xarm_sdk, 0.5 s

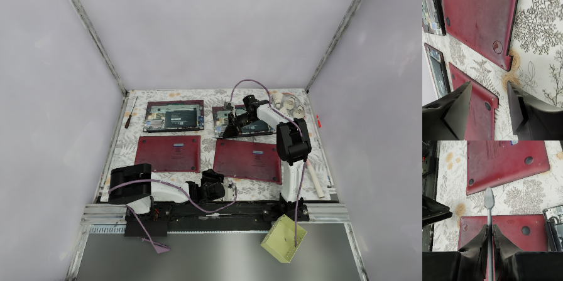R 343 -42 127, -18 90 -38, 87 -3 -49, 5. L 165 21 48, 70 -39 -60, -66 -2 -75, 48. Camera -185 6 982, 50 2 -86, 0 -100 -2
right.set_servo_cartesian([342.5, -41.6, 127.1, -128.3, -51.6, 43.1])
right.set_gripper_position(53)
left.set_servo_cartesian([165.1, 20.9, 48.0, -128.3, -16.0, -107.1])
left.set_gripper_position(466)

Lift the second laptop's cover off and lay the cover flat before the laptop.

right.set_servo_cartesian([342.5, -41.6, 127.1, -128.2, -51.7, 43.1])
right.set_gripper_position(0)
left.set_servo_cartesian([144.2, 32.2, 83.8, -129.3, -16.8, -106.5])
left.set_gripper_position(469)
